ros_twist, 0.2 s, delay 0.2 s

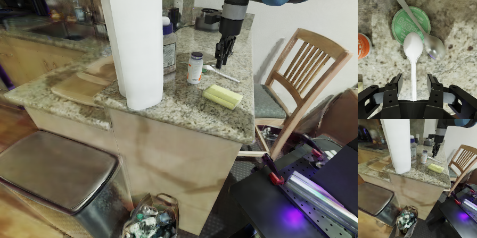R 516 145 55, 1 0 -100, 46 -89 0, 41. Camera 32 621 323, 64 -40 -66, -48 -88 6

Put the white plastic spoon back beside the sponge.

twist: {linear: {x: 0.002, y: 0.003, z: -0.009}, angular: {x: 0.00, y: 0.01, z: 0.02}}
gripper: {position: 0.041}
